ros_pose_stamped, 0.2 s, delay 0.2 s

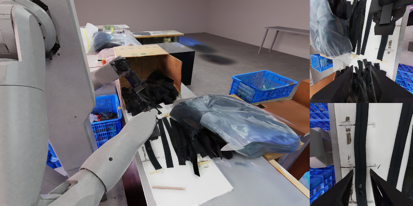R 345 -128 25, 3 33 -94, 100 -9 0, 42. L 389 25 185, 44 -27 -86, -89 1 -46, 43. Camera 174 -689 628, 30 79 -54, 94 -35 0
right_pose: {position: {x: 0.3447, y: -0.1279, z: 0.0247}, orientation: {x: -0.727, y: -0.665, z: -0.124, w: 0.116}}
right_gripper: {position: 0.0419}
left_pose: {position: {x: 0.3886, y: 0.0251, z: 0.1850}, orientation: {x: -0.655, y: 0.708, z: -0.256, w: 0.072}}
left_gripper: {position: 0.0430}

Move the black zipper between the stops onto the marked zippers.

right_pose: {position: {x: 0.3438, y: -0.1250, z: 0.0143}, orientation: {x: -0.723, y: -0.668, z: -0.126, w: 0.121}}
right_gripper: {position: 0.0438}
left_pose: {position: {x: 0.3887, y: 0.0253, z: 0.1847}, orientation: {x: -0.655, y: 0.708, z: -0.256, w: 0.072}}
left_gripper: {position: 0.0431}
